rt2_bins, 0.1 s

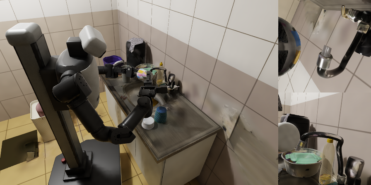R 456 176 256, 29 95 -15, 8 -18 -98, 92. L 437 268 228, 85 -52 5, 19 39 90, 11. Camera 228 -883 936, 11 79 -60, 99 -13 0

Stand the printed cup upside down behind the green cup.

0 129 132 132 123 124 131 0 128 128 128 128 128 128 140
